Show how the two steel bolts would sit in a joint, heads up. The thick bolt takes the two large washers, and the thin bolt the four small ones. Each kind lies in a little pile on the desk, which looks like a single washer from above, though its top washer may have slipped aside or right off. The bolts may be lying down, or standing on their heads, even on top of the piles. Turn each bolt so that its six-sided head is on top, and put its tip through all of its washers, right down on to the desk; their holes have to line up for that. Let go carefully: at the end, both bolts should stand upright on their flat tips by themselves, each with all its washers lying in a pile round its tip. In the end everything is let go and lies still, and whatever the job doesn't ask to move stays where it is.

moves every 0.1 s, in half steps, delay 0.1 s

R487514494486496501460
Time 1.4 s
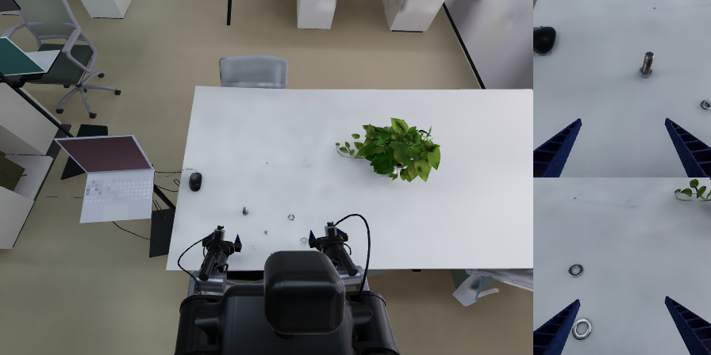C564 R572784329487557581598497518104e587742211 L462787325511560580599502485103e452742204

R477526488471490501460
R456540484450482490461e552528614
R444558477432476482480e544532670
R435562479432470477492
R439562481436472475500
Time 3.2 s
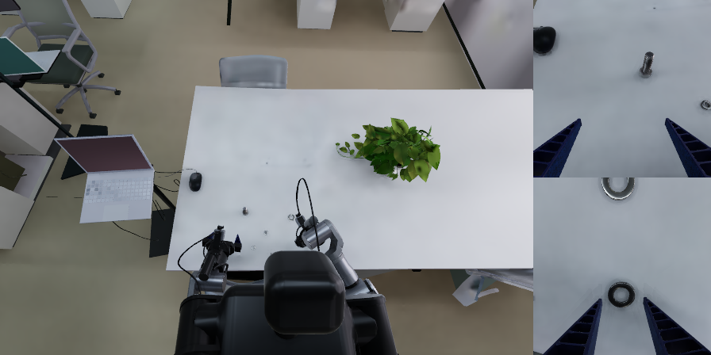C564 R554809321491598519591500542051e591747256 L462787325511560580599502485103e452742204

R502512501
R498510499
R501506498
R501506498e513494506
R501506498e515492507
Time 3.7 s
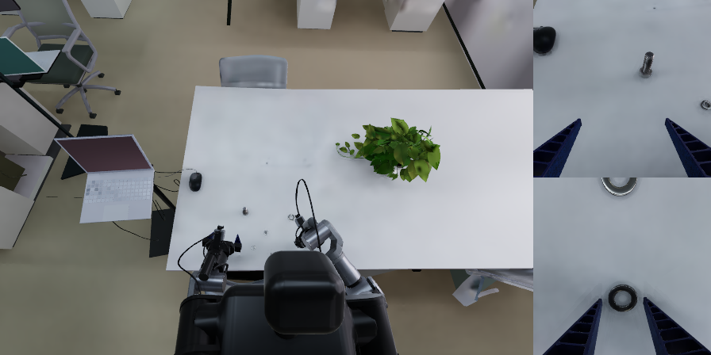C564 R554811320491598519591500542051e594746258 L462787325511560580599502485103e452742204

R502504501
hold
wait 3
R500502500
R500504500
hold
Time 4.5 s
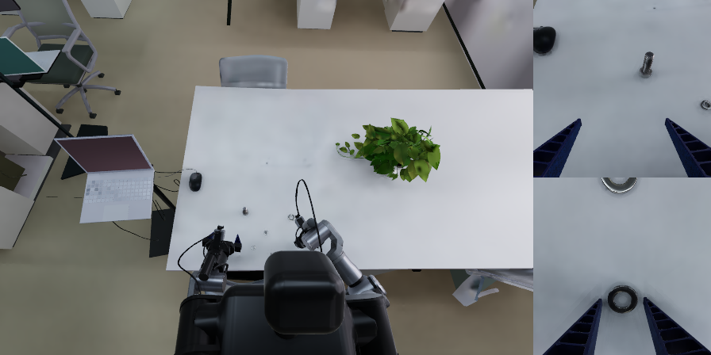C564 R554812321491598519590500543051e596745259 L462787325511560580599502485103e452742204

hold
R501504498
R501504498
R499504497
R499504497
R502504497
R502504497
R502504497
R502504497
R500504496
R502504497
R502504497
R502502497
R502500497
R502500497499500502494
R501500498500500500494
R499500497500502500488
R498500496498500499488
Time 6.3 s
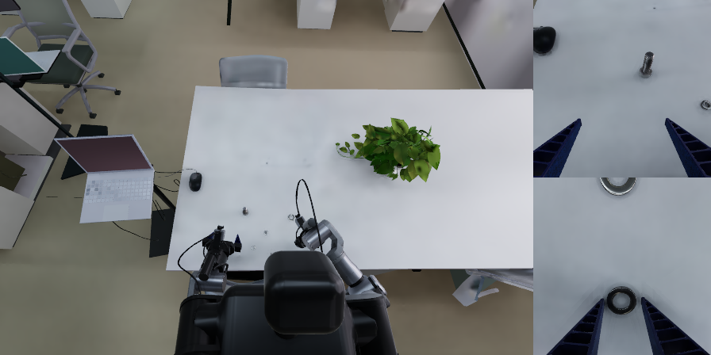C564 R554812321491598520590500543044e596745259 L462787325511560580599502485103e452742204

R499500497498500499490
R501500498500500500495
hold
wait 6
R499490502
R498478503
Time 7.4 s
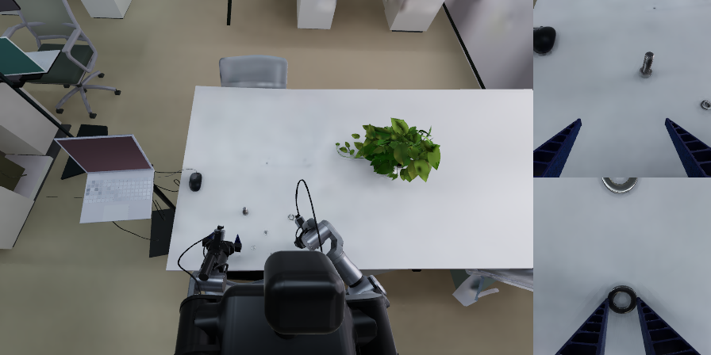C564 R555812320492598519591500543035e595745259 L462787325511560580599502485103e452742204

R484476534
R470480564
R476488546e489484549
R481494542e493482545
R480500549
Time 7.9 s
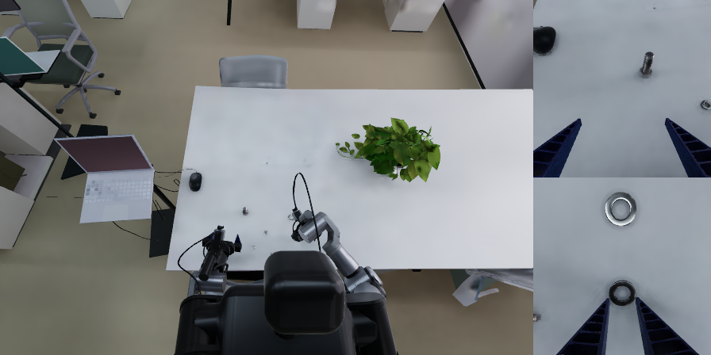C564 R551808328491598518591500542033e593743267 L462787325511560580599502485103e452742204

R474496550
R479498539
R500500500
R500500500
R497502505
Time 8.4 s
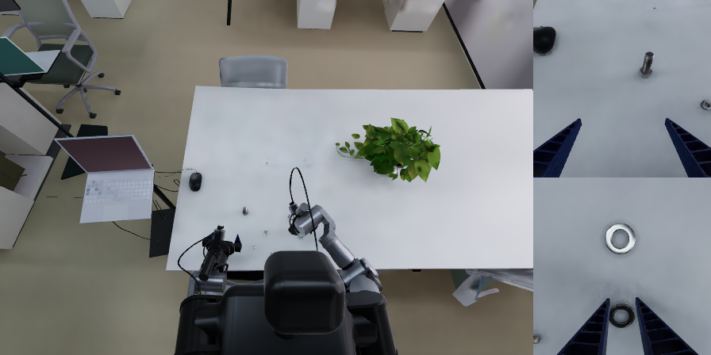C564 R548809334492598519591500542033e589741273 L462787325511560580599502485103e452742204

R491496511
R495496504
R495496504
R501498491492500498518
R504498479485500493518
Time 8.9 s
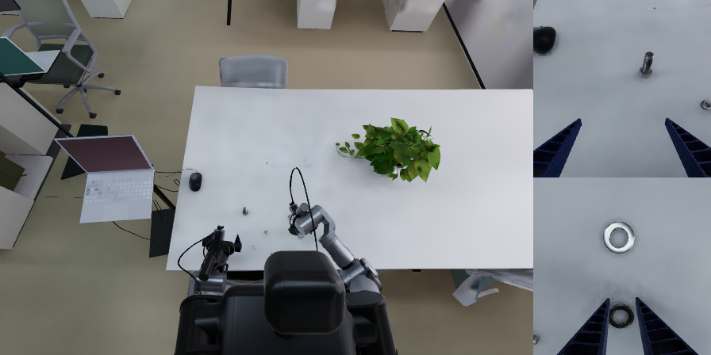C564 R548809334492598517591500542036e589741273 L462787325511560580599502485103e452742204

R503498488490500494510
R502498489492498498500e506486520
R504500486490500496500e512482522
R509500489493500493500
R504500490493498496500
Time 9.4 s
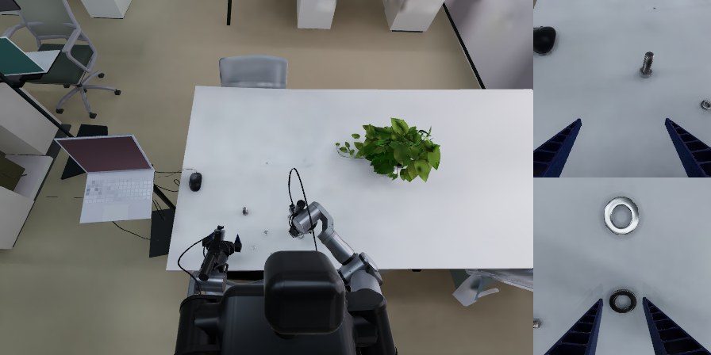C564 R550809329497600507591500542049e589738277 L462787325511560580599502485103e452742204

R500504496
R499508502
R498508503e512488512
R498506503e513486513
R501504506
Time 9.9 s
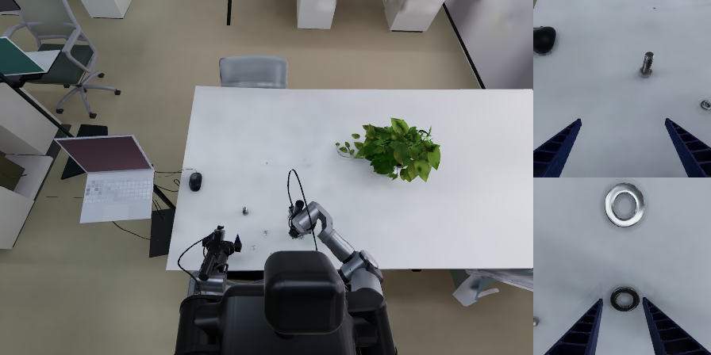C564 R550811328498600504591500542049e590737279 L462787325511560580599502485103e452742204

R498504503
R498504503
hold
Re506494506
Re506494506
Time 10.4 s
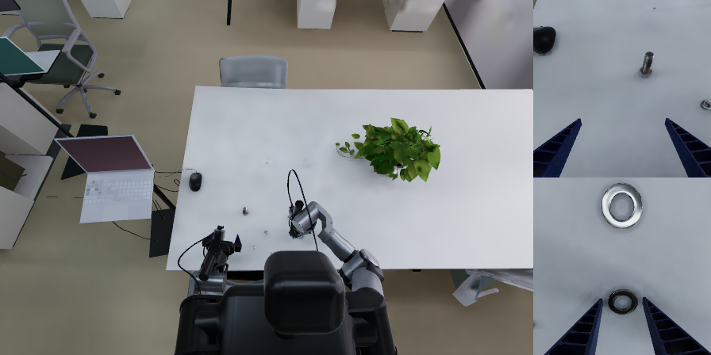C564 R550812328498600504591500543050e590736280 L462787325511560580599502485103e452742204

hold
R499498502
hold
R500496500500500500494
R500496500500500500494
R499498502500500500488
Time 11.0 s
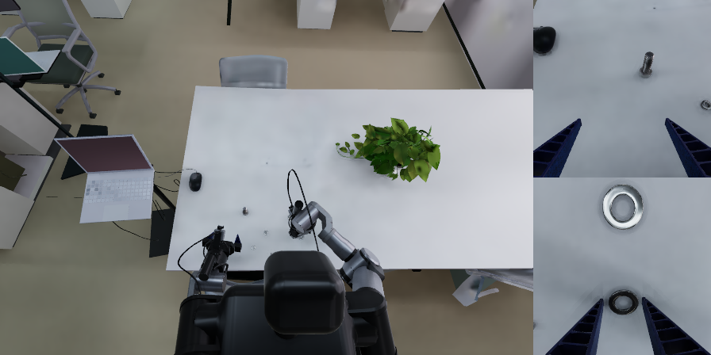C564 R550812328498600504590500543046e591736280 L462787325511560580599502485103e452742204

R499498502500500500488
R499498502500500500491
hold
hold
hold
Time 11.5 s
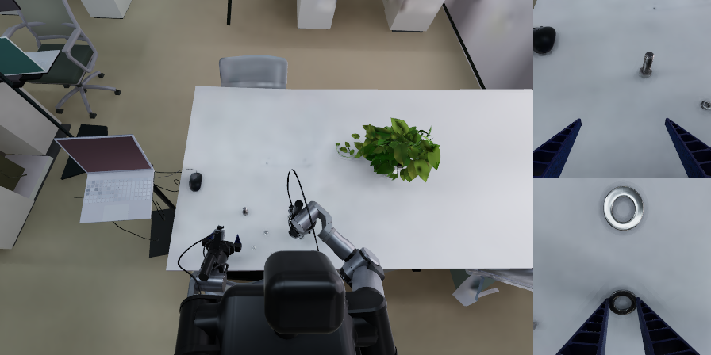C564 R550812328498600505590500543034e591736281 L462787325511560580599502485103e452742204

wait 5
R500500500500500500510
R500500500500500500510
R500500500500500500507
hold
hold
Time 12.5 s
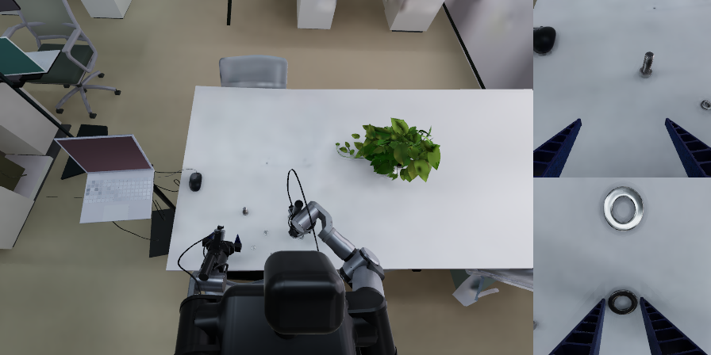C564 R550812328498600505590500543044e591736281 L462787325511560580599502485103e452742204

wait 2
R502500497
R502500492
R502502492
R500504496
R499504497
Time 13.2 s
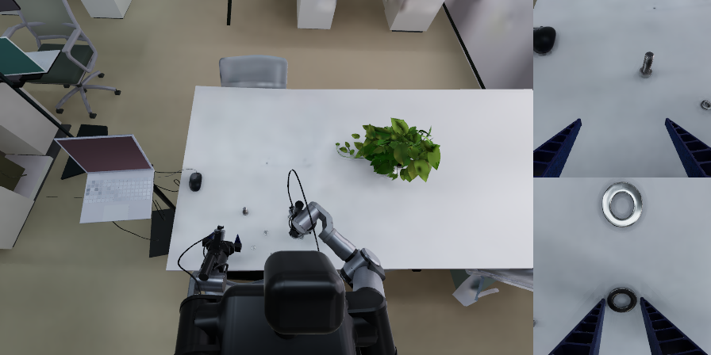C564 R550812328498600505591500542044e592736280 L462787325511560580599502485103e452742204

Re510494504
Re510494504
hold
hold
R499504497
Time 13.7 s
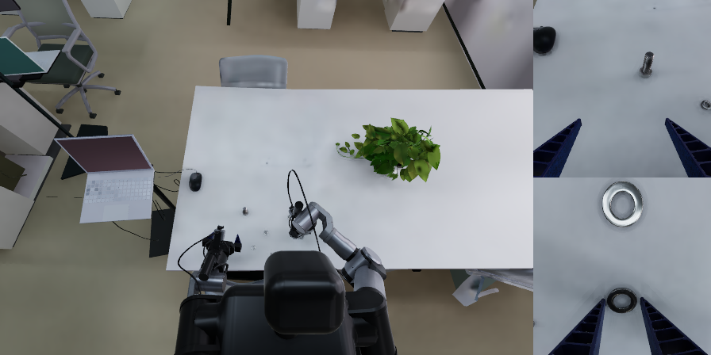C564 R550812328498600505590500543044e592735281 L462787325511560580599502485103e452742204

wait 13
R500502500
R500500500
R501500498500500500494
R501500498500500500494
R498500499500500500490
R498500499500500500492
hold
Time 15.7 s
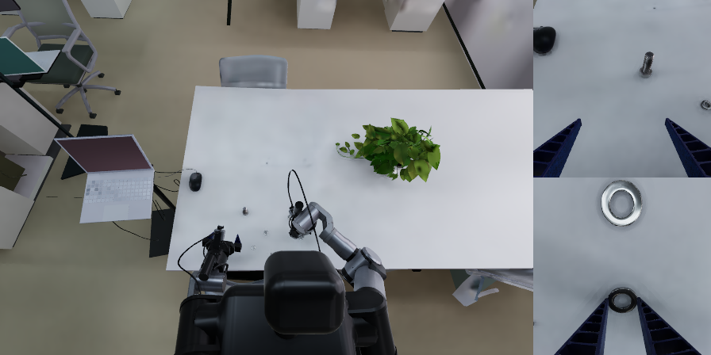C564 R551812328498600505591500542036e592735281 L462787325511560580599502485103e452742204

hold
hold
hold
R500500500500500500507
hold
hold
hold
R500498500
R500496500
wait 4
R501492503
R499486502
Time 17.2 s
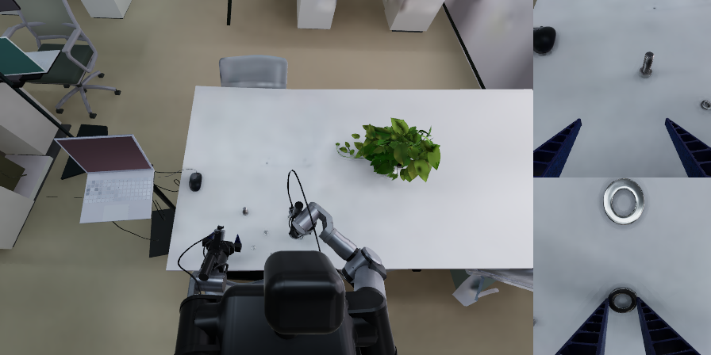C564 R550812327498600504590500543035e593735281 L462787325511560580599502485103e452742204

R497484505
R498484508
R489486529e495480527
R481490547e479474541
R480496560
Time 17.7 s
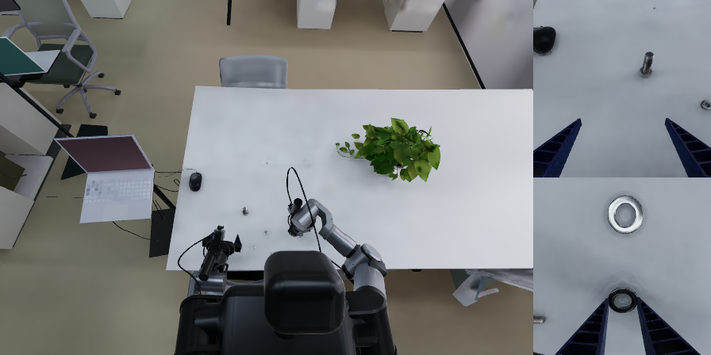C564 R549808331498600504590500543035e591732284 L462787325511560580599502485103e452742204

R473500559
R485500536
R488500530
R485502536
R482498541
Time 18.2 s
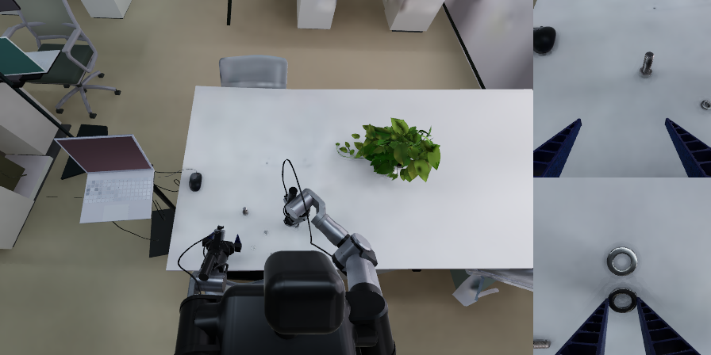C564 R544808342498600504590500543035e582727292 L462787325511560580599502485103e452742204

R493498524
R493502519
R491504518
R491502518
R495504516
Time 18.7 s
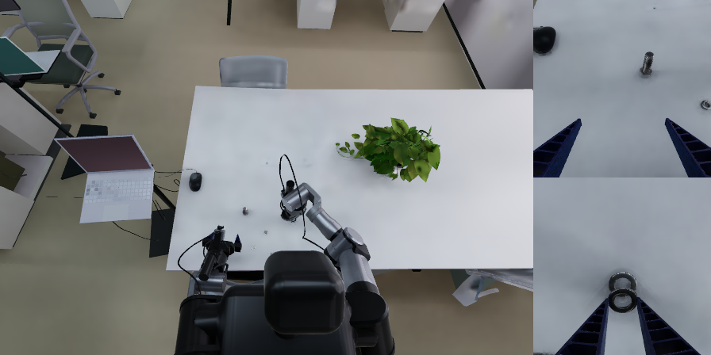C564 R541808348498600505590500543035e575723296 L462787325511560580599502485103e452742204

R494504513
R496502507e496486510
R497504505e500490507
R506510506
R502510501
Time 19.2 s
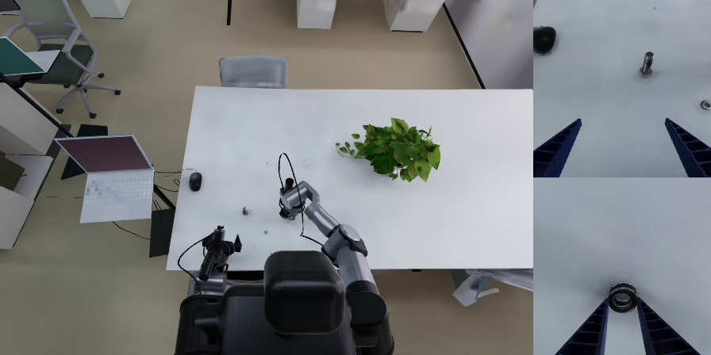C564 R540809350498600504591500542035e572721298 L462787325511560580599502485103e452742204

R500506500
R500504500
hold
hold
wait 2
R500502500500500500514
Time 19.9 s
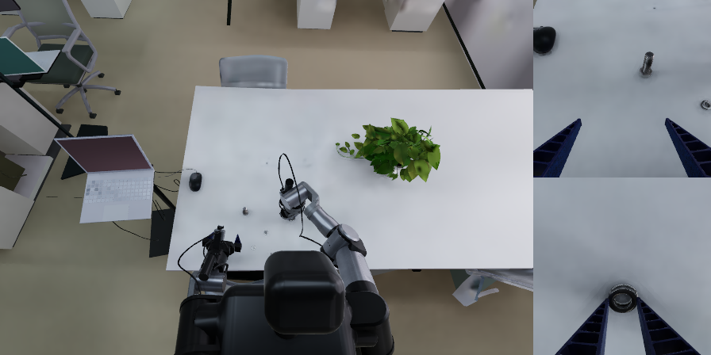C564 R540811350498600505591500542035e571721298 L462787325511560580599502485103e452742204

R500502500500500500512
R500500500500500500506
hold
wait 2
R502484501
R502470501
